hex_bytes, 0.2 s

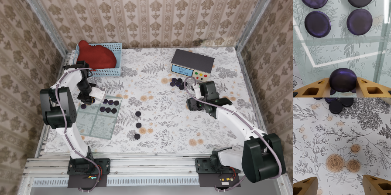R 219 854 454, -15 83 54, 96 0 26, 50. L -335 889 495, 0 100 -5, -19 -5 -98, 28. Camera 944, -3 87 49, 100 4 0

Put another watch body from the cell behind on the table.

800800800800800800757A1F9877FE8037EE7F7CDE
